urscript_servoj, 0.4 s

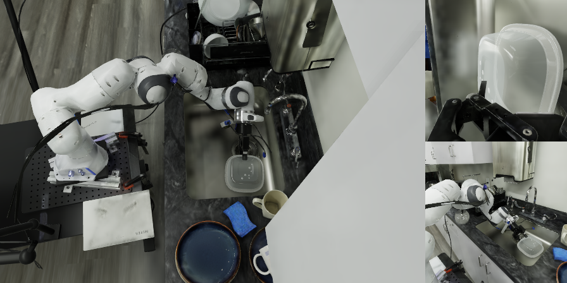R joints 21 73 -17 -67 -40 103 43, 645 -101 -104, -20 -87 -46, 6 46 -89, 88. Camera 394 -605 1152, 10 44 -89, 98 -20 1
servoj([0.3658, 1.2678, -0.2950, -1.1710, -0.6921, 1.7947, 0.7423])
rq_move(0)

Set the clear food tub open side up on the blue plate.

servoj([0.4295, 1.1476, -0.3821, -1.3694, -0.7940, 1.8147, 0.7956])
rq_move(21)
